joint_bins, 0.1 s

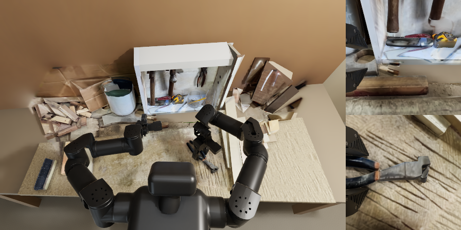R joints -88 -33 103 -76 30 -81 61, 370 -178 11, -13 -11 -99, -62 78 0, 60. L joints -72 48 -85 -127 0 84 -22, 565 176 101, 76 5 -65, -65 -9 -76, 36. Camera -119 -9 1181, 56 1 -83, 3 -100 1

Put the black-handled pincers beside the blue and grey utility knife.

128 128 128 128 128 128 128 46 129 150 134 116 134 115 124 85
